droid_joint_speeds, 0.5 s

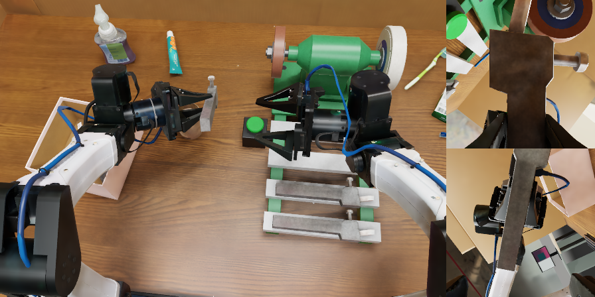R joints 12 91 49 21 -70 96, 332 -15 237, 12 99 -11, -43 -5 -90, 74. L joints -1 95 52 11 63 -97, 389 92 201, 37 -90 -23, 62 5 78, 25. Camera -4 2 846, 42 7 -91, 5 -100 -6

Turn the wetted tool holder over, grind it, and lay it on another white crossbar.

[0.00, 0.00, 0.00, 0.00, 0.00, 0.00, 0.21, -0.21, 0.12, -0.19, 0.87, -0.04, -0.22, 1.00]
